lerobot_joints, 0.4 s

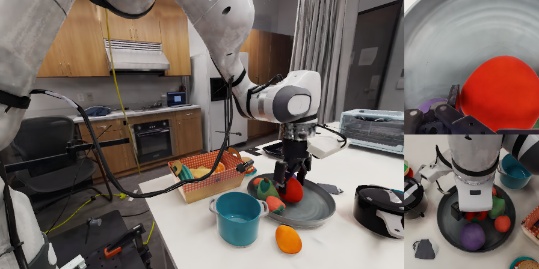R joints -7 33 -6 -107 4 138 -95, 618 -142 57, -3 -2 -100, -99 16 2, 88. Camera 127 -328 374, 60 76 -27, 77 -63 -5
{"j1.pos": -7.1, "j2.pos": 32.9, "j3.pos": -5.8, "j4.pos": -106.5, "j5.pos": 3.6, "j6.pos": 138.1, "j7.pos": -95.4, "grip.pos": 99}

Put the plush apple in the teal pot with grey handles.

{"j1.pos": -8.2, "j2.pos": 32.8, "j3.pos": -4.6, "j4.pos": -107.7, "j5.pos": 5.1, "j6.pos": 140.6, "j7.pos": -96.7, "grip.pos": 100}
